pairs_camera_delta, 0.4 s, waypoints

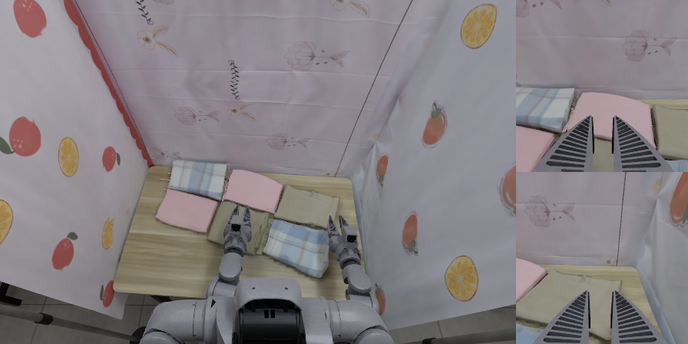R 313 191 1250, 0 -51 86, 100 2 1, 33. L -63 149 1254, 8 -53 84, 100 8 -4, 28. Camera 1316, 2 -53 -85

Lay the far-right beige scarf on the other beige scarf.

R: position x=+26 y=-22 z=+72 rotation rx=-4.6 ry=-0.2 rz=-0.5 grip=+1 | L: position x=+119 y=-30 z=+93 rotation rx=-6.2 ry=+0.6 rz=+3.5 grip=+1
